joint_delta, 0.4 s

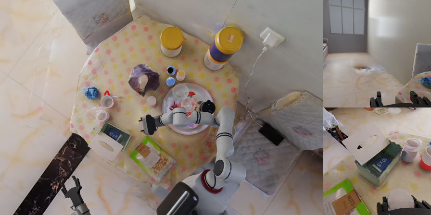R joints 27 86 -103 -98 -114 -67 162, 408 -142 137, 38 47 -80, 78 -63 0, 50. L joints -11 -119 50 85 110 57 -120, 515 320 213, 92 -28 -28, -28 -96 5, 63. Camera 305 -203 1534, 6 -6 -100, -78 -63 -1

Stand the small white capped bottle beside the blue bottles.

R422412584414535462573458
